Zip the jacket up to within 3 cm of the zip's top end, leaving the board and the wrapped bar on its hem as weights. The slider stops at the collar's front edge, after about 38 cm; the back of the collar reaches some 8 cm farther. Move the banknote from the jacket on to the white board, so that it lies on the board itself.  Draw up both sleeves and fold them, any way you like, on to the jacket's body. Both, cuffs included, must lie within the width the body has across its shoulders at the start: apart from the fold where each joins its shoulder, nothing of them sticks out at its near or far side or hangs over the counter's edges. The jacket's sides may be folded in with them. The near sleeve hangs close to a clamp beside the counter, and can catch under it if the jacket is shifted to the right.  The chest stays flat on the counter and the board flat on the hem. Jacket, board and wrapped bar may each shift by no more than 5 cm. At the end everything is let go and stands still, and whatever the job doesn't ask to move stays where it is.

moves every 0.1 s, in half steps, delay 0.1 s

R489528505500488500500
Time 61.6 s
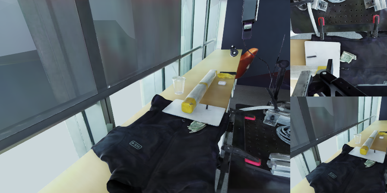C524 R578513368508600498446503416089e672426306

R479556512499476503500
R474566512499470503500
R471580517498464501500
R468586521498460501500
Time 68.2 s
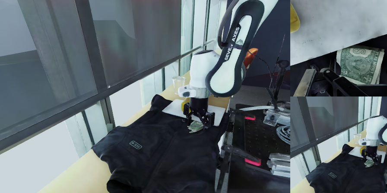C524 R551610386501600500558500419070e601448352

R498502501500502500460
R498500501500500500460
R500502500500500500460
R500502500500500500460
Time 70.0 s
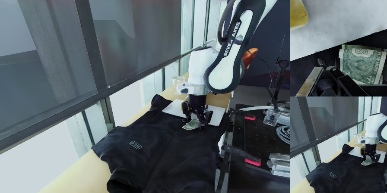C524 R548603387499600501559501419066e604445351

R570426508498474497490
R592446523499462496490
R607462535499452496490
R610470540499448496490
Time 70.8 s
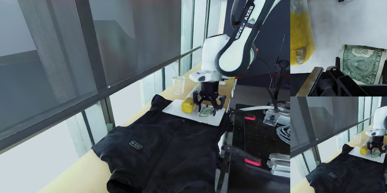C524 R568597399500600500579500438066e616439355

R534506523502492499490
R527510518502494499490
R523520513
R516524509
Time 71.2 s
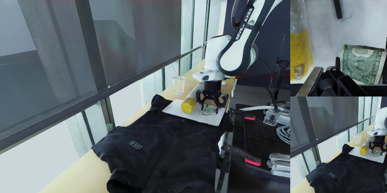C524 R572599403500600500580500440066e617440358

R511524505
R506516506
R504512507
R504510509
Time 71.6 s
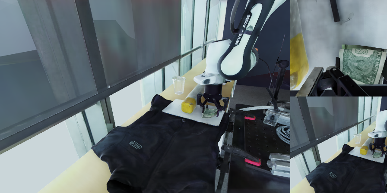C524 R573603403500600499580500440066e616442360

R506512508
R506514508
R507516507
R506510508502496499519
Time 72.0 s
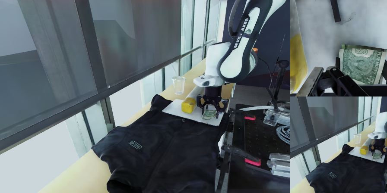C524 R573605403500600499580500441066e615443362

R506504508502496499519
R507498510502496499519
R508498509502496499512
R507496507
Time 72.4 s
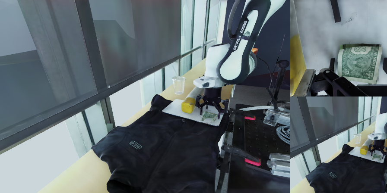C524 R573607403500600499580500440083e614444363

R507496507
R506494506
R506494506
R504494502
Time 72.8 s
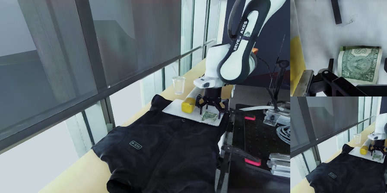C524 R573607403500600500581500442085e614444363

R503496501
R500496500
R499496498
R499496498
R499496498
R499496498
R501496497
R501496497
R501498497
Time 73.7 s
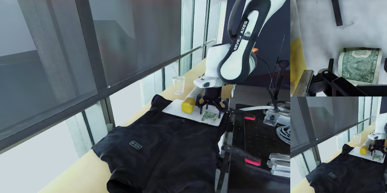C524 R573606404500600500582500442085e615444363

R502498496
R503498498
R503500498
R503500498
R502500496
R502500496
R502500496
R502500496
hold
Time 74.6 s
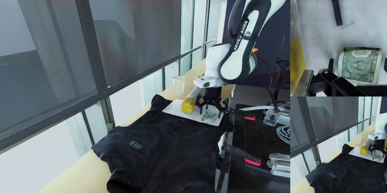C524 R573606404500600500582500442085e615444362

hold
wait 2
R500476500
R500452500
R500430500
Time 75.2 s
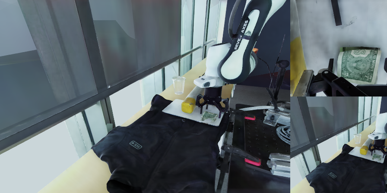C524 R574605404500600500582500442085e616442361

R501418497
R497414492
R494418487
R469438475498500501500
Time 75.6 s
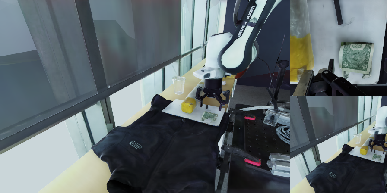C524 R573593404501600501582500443085e620437355

R444458463498498501500
R430476455
R414490454498498501500
R406496459498496501500
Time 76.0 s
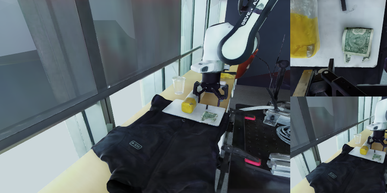C524 R566587398501600501583500445085e622433350

R405500469
R404514485498498501473
R408528499497500499473
R413538507497502499476
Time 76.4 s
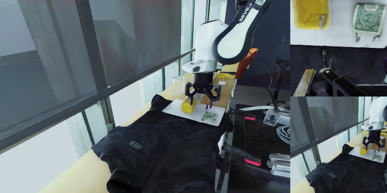C524 R554585393500600501585501447071e618434348

R422546513499502498460
R431546515499502498469
R440542514499502498474
R449538514499502498480
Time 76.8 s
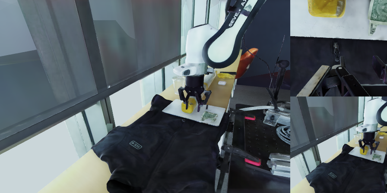C524 R547588393500600501585501447046e614437350

R457534514499504498490
R461530514
R464530514
R464528514
